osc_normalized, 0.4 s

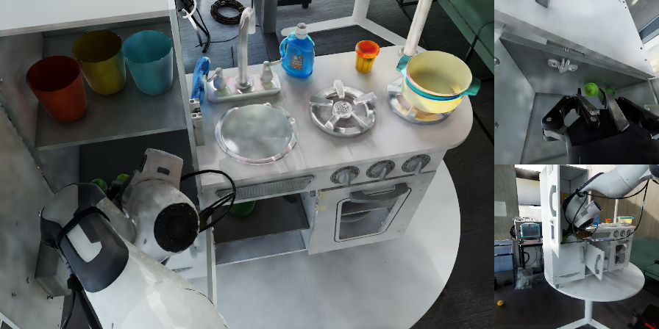R 759 -20 390, 78 10 -62, -13 99 0, 45. Camera 151 -1 1200, 54 -25 -81, -44 -90 -1

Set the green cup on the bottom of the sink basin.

[-0.296, -0.075, 0.204, -0.004, 0.025, 0.028, 0.01]
